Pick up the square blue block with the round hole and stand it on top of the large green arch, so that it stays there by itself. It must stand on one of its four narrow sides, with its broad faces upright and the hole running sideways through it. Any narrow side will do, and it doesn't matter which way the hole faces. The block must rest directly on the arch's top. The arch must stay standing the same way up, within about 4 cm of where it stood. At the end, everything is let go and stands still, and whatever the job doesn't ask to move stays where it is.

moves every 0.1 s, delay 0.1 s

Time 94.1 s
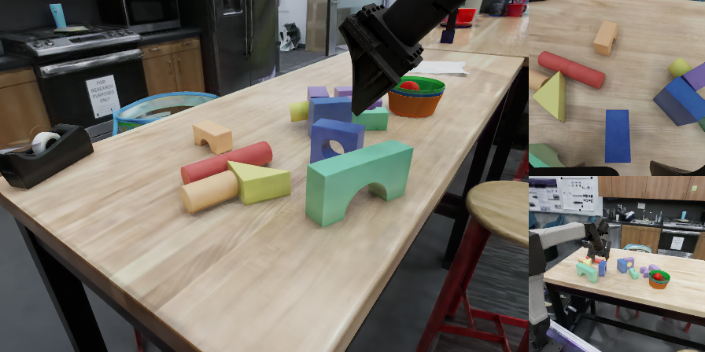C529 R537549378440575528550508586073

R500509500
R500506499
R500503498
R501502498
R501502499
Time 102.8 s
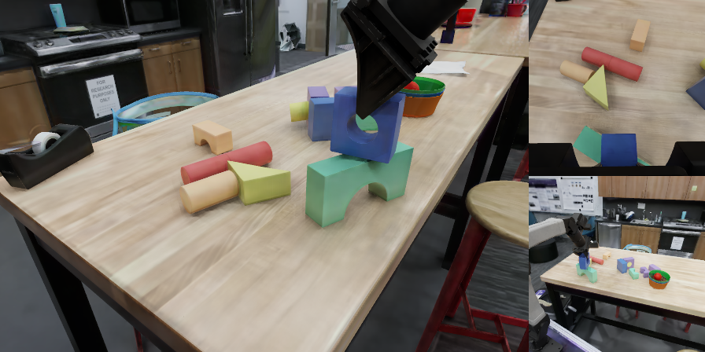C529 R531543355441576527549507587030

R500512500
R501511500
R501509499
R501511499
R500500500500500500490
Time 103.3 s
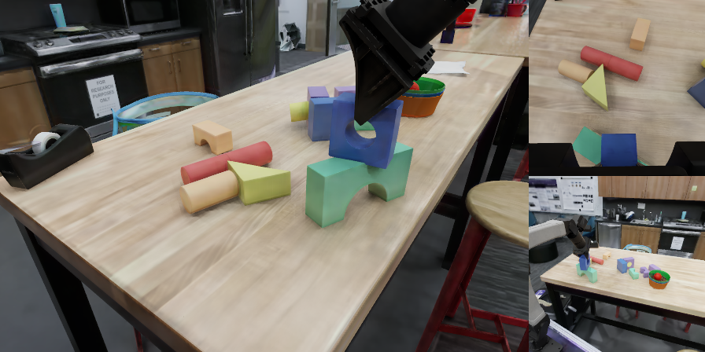C529 R531545355440575528549507587030

hold
hold
hold
R500500500500500500540
R500501500500500500540
R500501500500500500540
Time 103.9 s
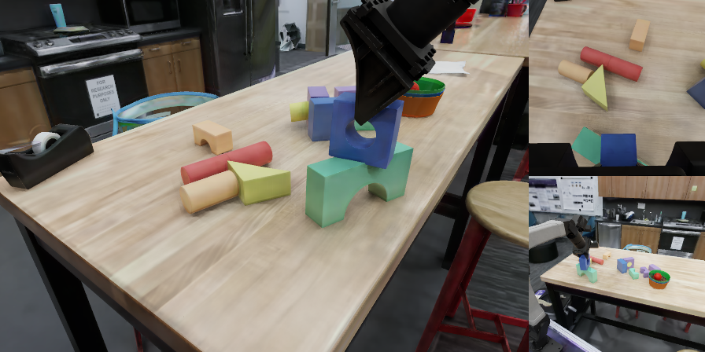C529 R531545355440575528550507587052

R500500500500500500521
hold
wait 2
R502494499
R503488498
R509475495
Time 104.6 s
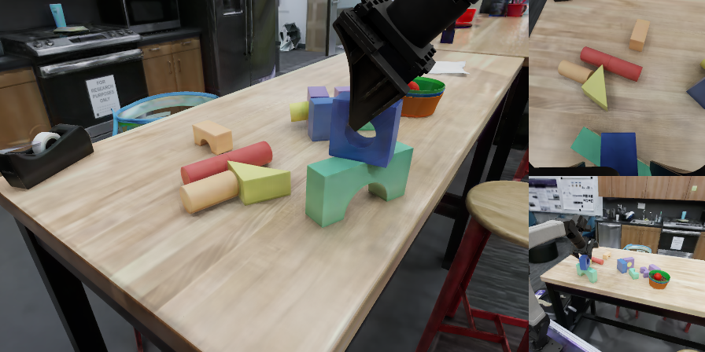C529 R531544355440575528550507587073

R515466492498500500500
R522464487
R528468483496500498500
R524485485495499497500
R519497487495499496500
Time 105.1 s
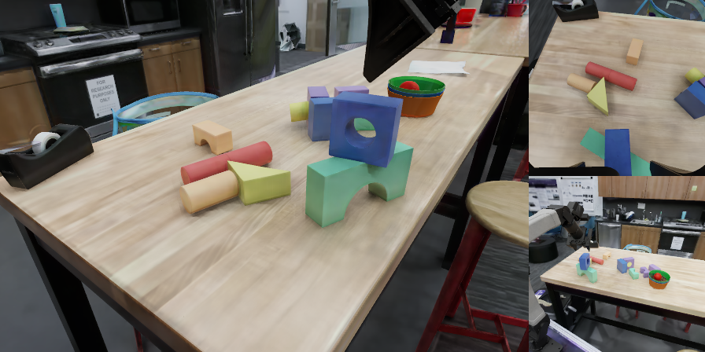C529 R535529353438572531550506586073

R513503490495498496500
R509503493497498497500
R506500495
R505500497
R504499498
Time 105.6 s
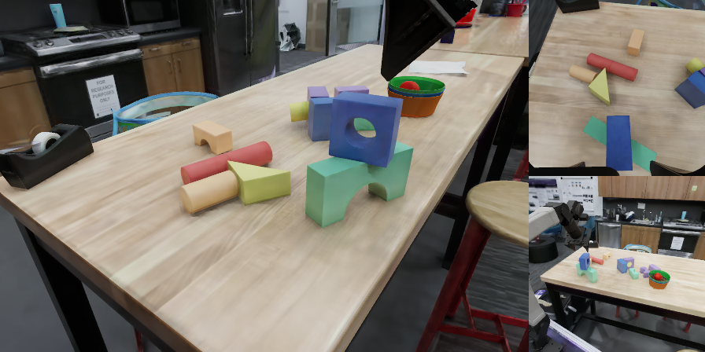C529 R537530351440575528550508586073

R503499499
R501498499
hold
hold
hold
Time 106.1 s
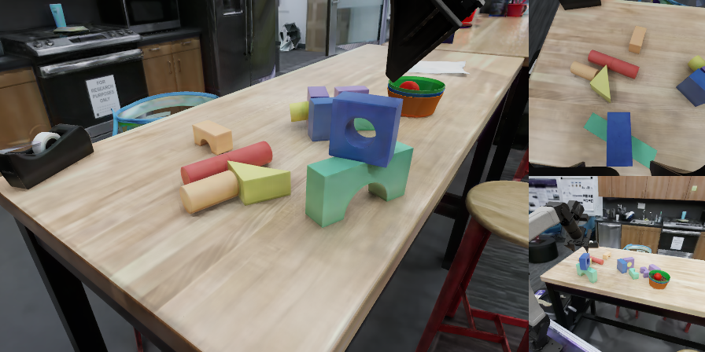C529 R538530350440576527549508587073

hold
hold
hold
hold
hold
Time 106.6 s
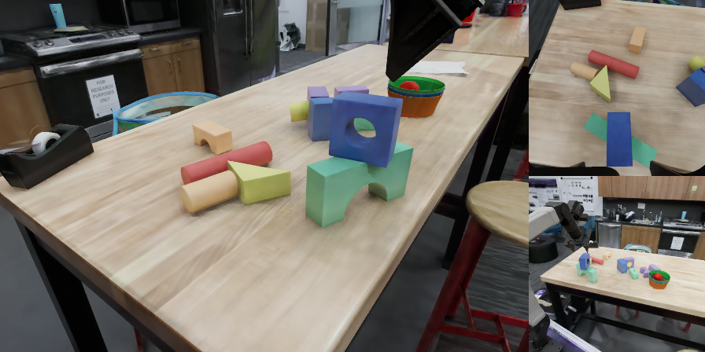C529 R538529350440576527549508587073

hold
hold
hold
hold
hold
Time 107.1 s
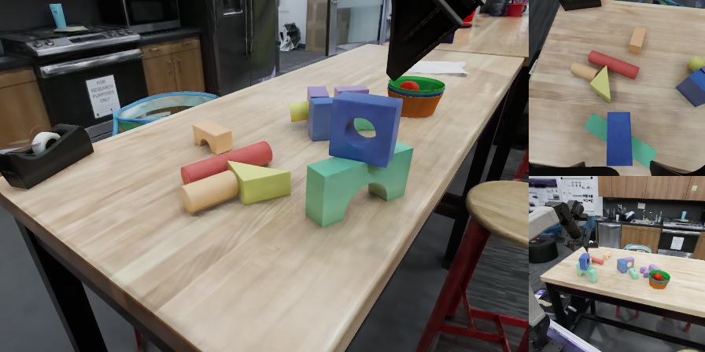C529 R538529350440575527549508587073

done
